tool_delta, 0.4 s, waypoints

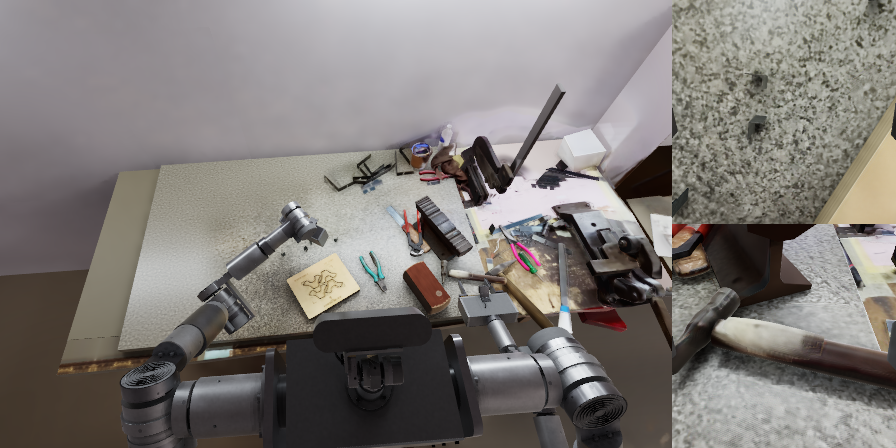R 428 1161 487, -7 41 91, 100 -2 9, 80. L -118 1158 667, 10 96 25, 87 3 -49, 80. Camera 1246, -2 85 53, 100 2 0

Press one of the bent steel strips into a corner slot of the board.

R502500500 L504481527493499511500
